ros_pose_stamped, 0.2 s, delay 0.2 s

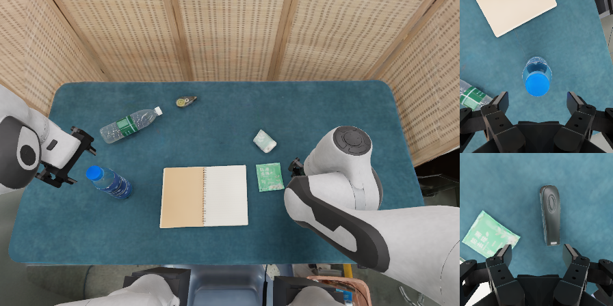R 359 -202 120, -1 0 -100, -68 -73 1, 66. L 332 410 261, 0 0 -100, -94 34 0, 76. Camera 150 15 867, 37 2 -93, 7 -100 0
right_pose: {position: {x: 0.3588, y: -0.2016, z: 0.1197}, orientation: {x: 0.931, y: -0.365, z: -0.002, w: 0.003}}
right_gripper: {position: 0.0660}
left_pose: {position: {x: 0.3320, y: 0.4100, z: 0.2607}, orientation: {x: 0.573, y: -0.820, z: 0.000, w: 0.001}}
left_gripper: {position: 0.0756}

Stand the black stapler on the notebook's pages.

right_pose: {position: {x: 0.3553, y: -0.2315, z: 0.1106}, orientation: {x: 0.946, y: -0.324, z: -0.001, w: 0.000}}
right_gripper: {position: 0.0656}
left_pose: {position: {x: 0.3320, y: 0.4100, z: 0.2606}, orientation: {x: 0.573, y: -0.819, z: -0.001, w: 0.001}}
left_gripper: {position: 0.0758}
